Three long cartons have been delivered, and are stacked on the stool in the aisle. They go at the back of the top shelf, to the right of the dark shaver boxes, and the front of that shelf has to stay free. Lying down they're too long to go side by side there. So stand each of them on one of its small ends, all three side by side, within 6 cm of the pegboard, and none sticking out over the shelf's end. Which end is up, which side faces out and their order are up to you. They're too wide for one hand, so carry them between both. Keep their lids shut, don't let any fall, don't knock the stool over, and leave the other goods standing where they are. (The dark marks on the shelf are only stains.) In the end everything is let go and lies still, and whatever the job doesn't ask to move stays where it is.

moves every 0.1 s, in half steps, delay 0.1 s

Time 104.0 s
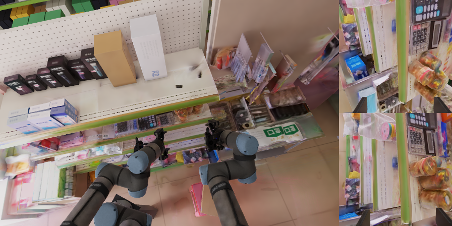C563 R525744341463581546487447584088 L472744333528579555488447584088

R515544478 L514544482494502499500
R516544480494502499500 L514544482494502499500
R516544480 L516544482494502499500
R516544480494502499500 L516544482494502499500
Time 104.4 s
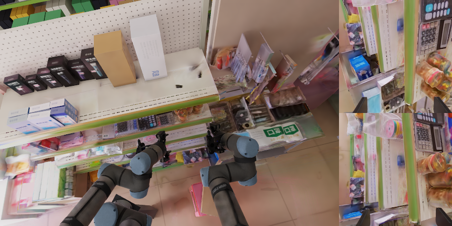C563 R527749339464582544488449585088 L474749331529580552488449585088

R515544478494502499500 L516542482494502499500
R515542478494502499500 L516542482494502499500
R515542478494502501500 L516542482494502499500
R516542480494502501500 L516542482494502499500
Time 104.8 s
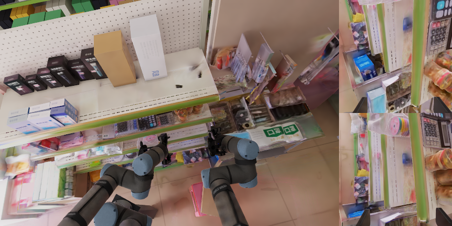C563 R529754336465583543488451586088 L476754329530581550489451586088

R516544480494504501500 L516544484494502499500
R516544480494504499500 L514544484494502499500
R516544480494504499500 L514544484494502499500
R516544480494502499500 L514544482494504499500
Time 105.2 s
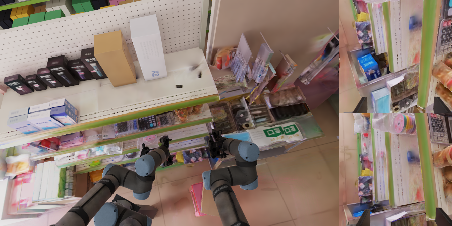C563 R531759334465584541489453588088 L478759327530583548489453588088

R516544480494502499500 L516544482496504499500
R516544480 L516542482496504501500
R514544480494502501500 L516542484496502501500
R514544480 L514542484494502501500
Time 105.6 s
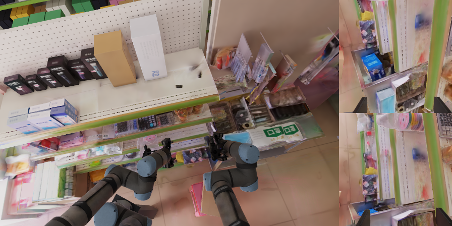C563 R533765331466586539490455589088 L480765325531584545490455589088

R514544480494502501500 L514542484494502501500
R514544480494502499500 L514544484494502499500
R514544480494502499500 L514544484494502499500
R513544478494504499500 L514544484494502499500
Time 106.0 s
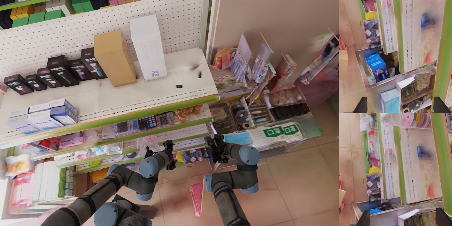C563 R535770329467587537491458590088 L481770324532585543491458590088

R516544480494504499500 L514544484494502499500
R516542480494504499500 L514542484494502499500
R516542480494502501500 L514542484494504499500
R516544480494502501500 L514542484494504499500
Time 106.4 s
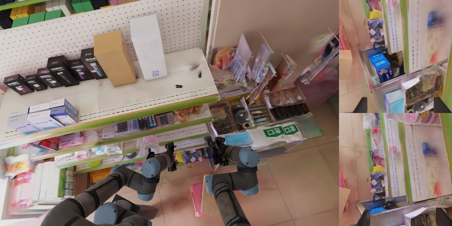C563 R536775327468588535492460591088 L483775322532586540492460591088

R514544480494502501500 L514544484494504499500
R514544480494502501500 L516544484494504499500
R514544480494502499500 L516544484494502501500
R514544480494502499500 L516544484494502501500
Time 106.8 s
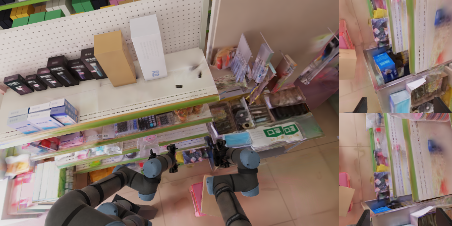C563 R538780324468589534493462592088 L485780320533587538493463592088

R514544480494504499500 L514544484494502501500
R514544480494504499500 L514542484494502501500
R514544480494504499500 L512542484494502499500
R516544480494504501500 L514544484494502499500
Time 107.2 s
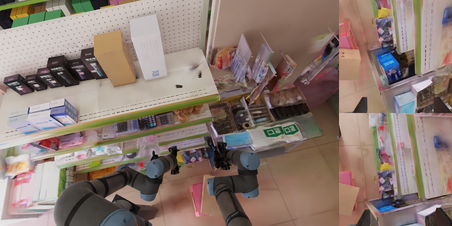C563 R540785322469590532494465593088 L486785318533588535494465593088

R516544480494502501500 L514544484494504499500
R516544480494502501500 L514544484494504499500
R514544480494502501500 L514544484494504499500
R513544478494502499500 L514544484494504499500
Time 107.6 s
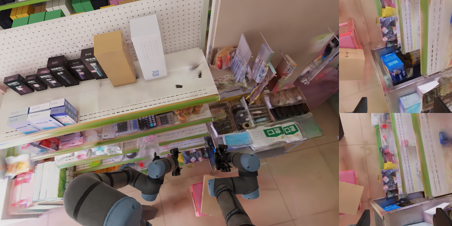C563 R542791320469590530495467594088 L488791317534588532495467594088

R513544478494502499500 L514544484494502501500
R514544480494502499500 L514542484494502501500
R514544480494504499500 L516542486494502501500
R514544480494504501500 L516542486494502499500
